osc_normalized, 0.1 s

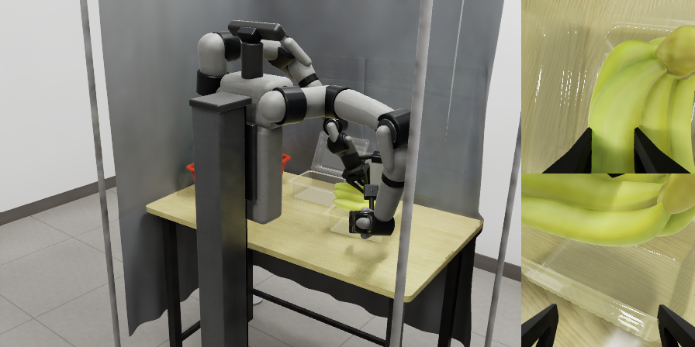R 278 -241 73, 72 56 -40, 61 -79 0, 70. L 384 -170 131, 29 -36 -88, -93 -34 -17, 27. Base. Camera -1159 -1065 823, 71 62 -34, 66 -75 0

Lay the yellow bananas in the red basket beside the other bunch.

[-0.010, -0.017, -0.024, -0.017, 0.012, -0.005, -0.57, -0.014, 0.033, 0.018, 0.009, 0.018, 0.003, 0.55, 0.000, 0.000, 0.000]
